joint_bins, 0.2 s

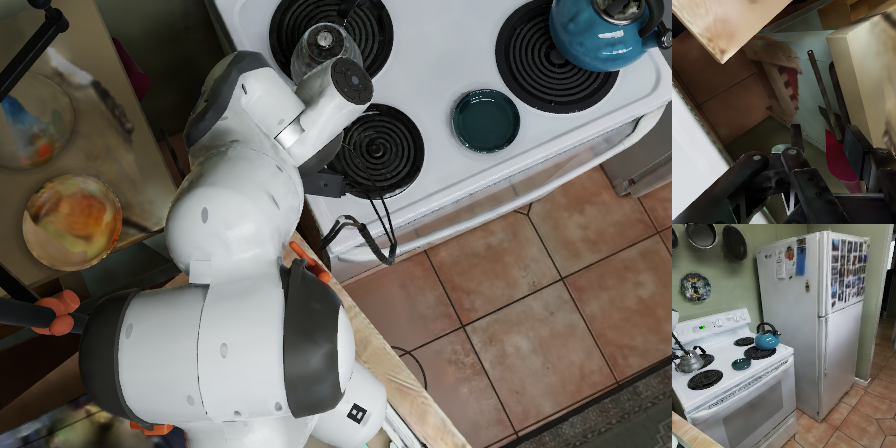R joints 20 -14 32 -159 52 132 -42, 155 327 130, -40 27 -87, -67 57 48, 36. Camera 58 -16 1229, 12 15 -98, 77 -64 0

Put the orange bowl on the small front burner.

135 132 136 132 130 130 129 104
